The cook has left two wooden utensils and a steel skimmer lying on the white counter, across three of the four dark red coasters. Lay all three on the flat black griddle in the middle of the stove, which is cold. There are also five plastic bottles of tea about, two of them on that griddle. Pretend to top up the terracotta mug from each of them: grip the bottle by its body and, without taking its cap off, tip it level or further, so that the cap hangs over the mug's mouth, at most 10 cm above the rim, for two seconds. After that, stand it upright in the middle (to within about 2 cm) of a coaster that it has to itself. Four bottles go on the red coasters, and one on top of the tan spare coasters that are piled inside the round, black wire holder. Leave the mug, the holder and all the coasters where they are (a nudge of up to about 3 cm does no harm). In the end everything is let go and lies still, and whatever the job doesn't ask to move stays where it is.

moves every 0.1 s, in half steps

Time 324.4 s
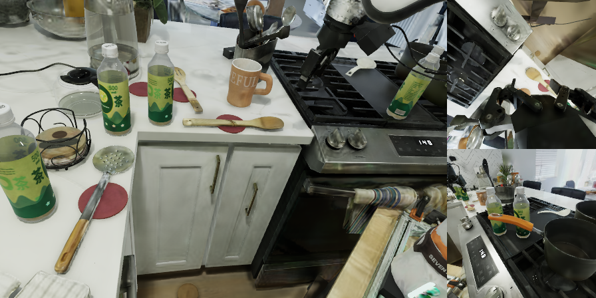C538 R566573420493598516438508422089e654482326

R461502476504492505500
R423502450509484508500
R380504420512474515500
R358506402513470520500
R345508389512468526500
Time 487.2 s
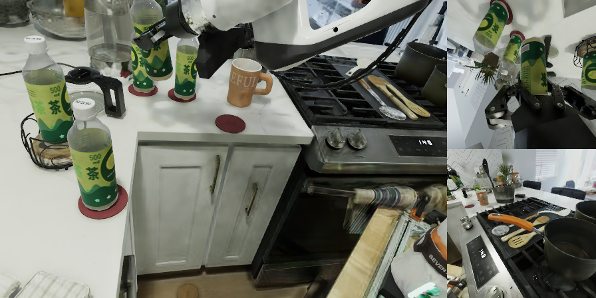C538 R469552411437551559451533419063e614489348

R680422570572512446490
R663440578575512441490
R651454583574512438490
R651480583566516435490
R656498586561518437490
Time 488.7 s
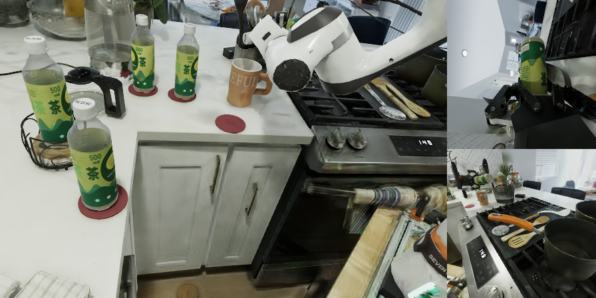C538 R548556467507504600520598495062e626485347

R534508521513502480490
R512498503507498488490
R503492495504496493490
R503490492503496495490
R503490492503496495490
R503490492503496495490
R503490492503496495490
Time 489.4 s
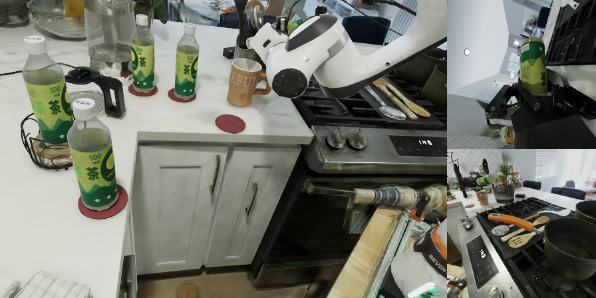C538 R550558469508501600525597497062e624485349

R503490492503496495490
R504490493
R507492493
R509494494
R506496494
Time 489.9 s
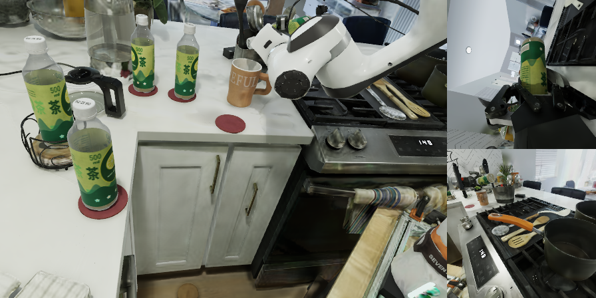C538 R551557469507500600527596498062e625485349

R504498498
hold
hold
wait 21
R494494472496508521490
R491492443492514542490
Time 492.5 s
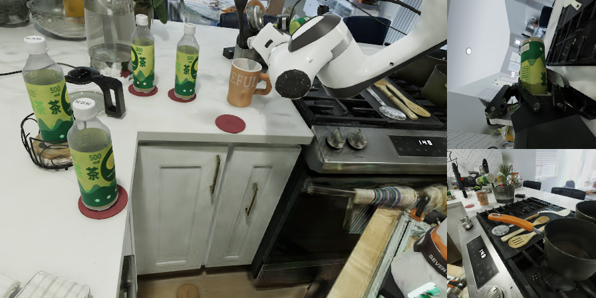C538 R551557467508501600523597497062e626485348

R488488410489522564490
R486484387486528576490
R488484368486532586490
R490488357485536592490
R491498353486538595490
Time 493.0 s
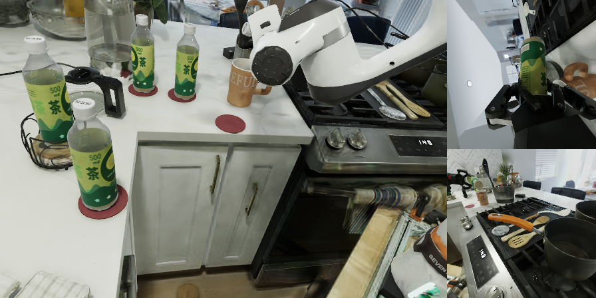C538 R546556447522517596472596489062e627484343

R490508354485540592490
R483518369486540590490
R477528382488540591490
R465536409489540592490
R454542431494538593490
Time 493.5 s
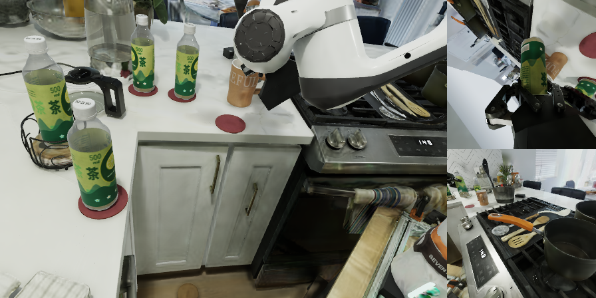C538 R541560424527540588422563496062e628483339

R438548459498536591490
R426558479500532590490
R422564496501526581490
R426564506502522572490
R439564514502518558490
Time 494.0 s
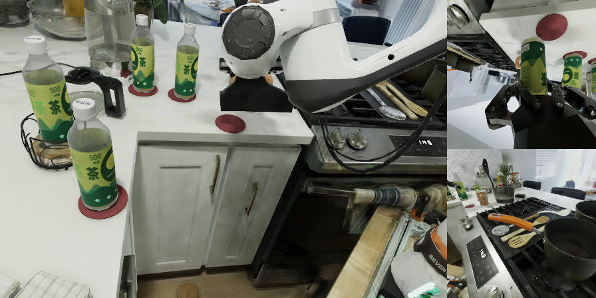C538 R529570421518550584402516512062e623485341

R449560518504514547490
R464560515501510532490
R476560511502506520490
R487552506501502510490
R493542503500500504490
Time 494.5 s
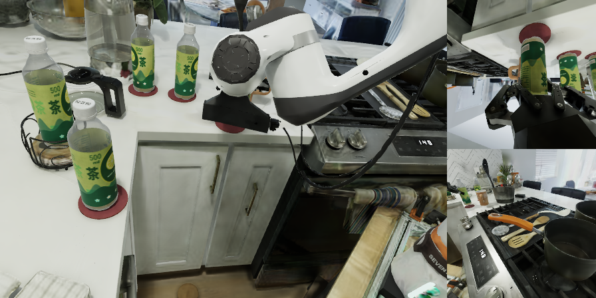C538 R525580423516551585402502518062e616487344

R494526501
R494512501
R494504501
R494500501
R494500501
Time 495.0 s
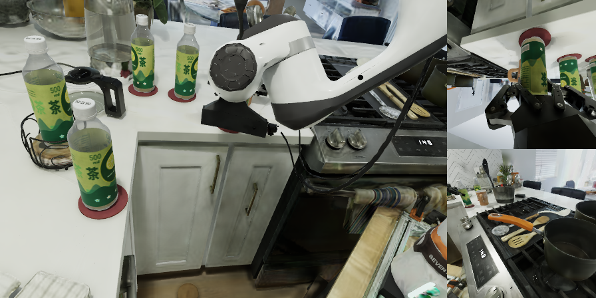C538 R524583423516551584402501517062e615488344

hold
hold
hold
hold
hold
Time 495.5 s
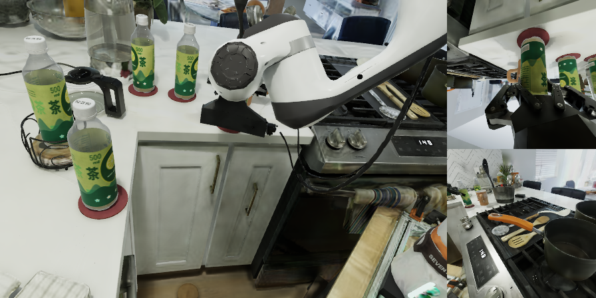C538 R524583423515552584401500517062e615488344

R502498497
R502498497
R502498497
R502498497
R502498497
R502498497
hold
R503498499
R504498500
R504500500
R504500500
R503502499
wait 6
R501504498
R501512498
R501510498
R500508500
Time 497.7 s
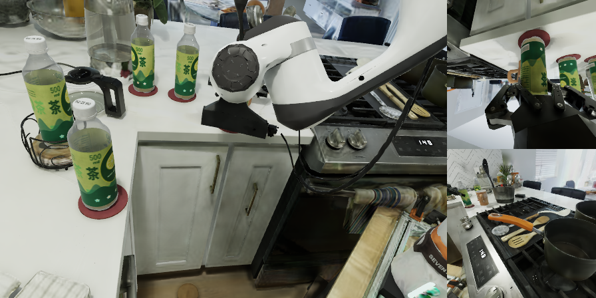C538 R525584423515552584401500517062e615488344

R497506501500500500527
R496504502500500500527
R496504502500500500527
R496504502500500500520
R496504502500500500511
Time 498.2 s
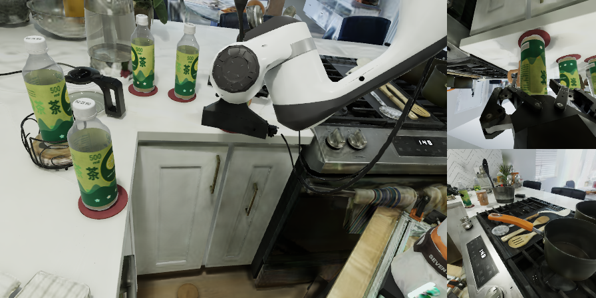C538 R525584423515552584401500517088e615488344

R497504501
R497506501
R497506501
R497506501
R497506501
R497504501
R497504501
R497502501
